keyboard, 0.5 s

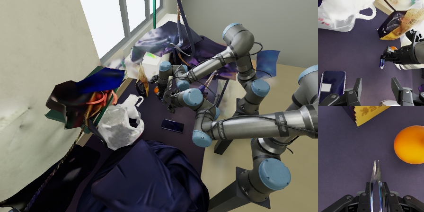R 16 857 862, -9 100 3, 57 3 82, 23. L 65 670 636, -29 73 62, 22 -58 79, 55. Camera 887, 0 74 67, 100 0 0

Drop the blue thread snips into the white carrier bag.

R> a9 r54 s74 k26 q4 j9 x23 L> a11 f29 w24 x22
